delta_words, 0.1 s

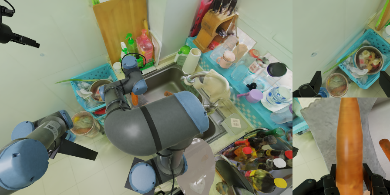R -82 884 480, 0 100 -1, 99 0 15, 42. L -546 515 541, 12 88 47, 96 2 -28, 87. Camera 945, 0 89 45, 100 0 0

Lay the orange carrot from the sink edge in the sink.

R up 2 away 1 tipaway 0 close 41
